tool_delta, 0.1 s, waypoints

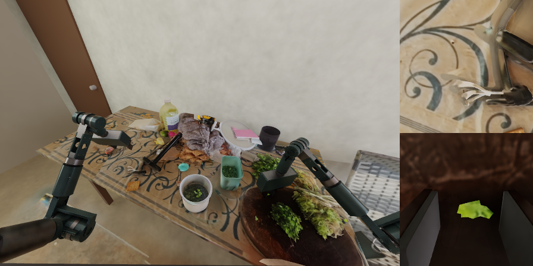R 345 619 369, 0 100 1, 97 0 23, 33. L -407 494 554, 4 88 47, 100 0 -7, 80. Base. Camera 673, 1 58 81, 100 -2 0

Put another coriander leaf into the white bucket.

R499498502500499500500 L500500500501502500500 B500500500
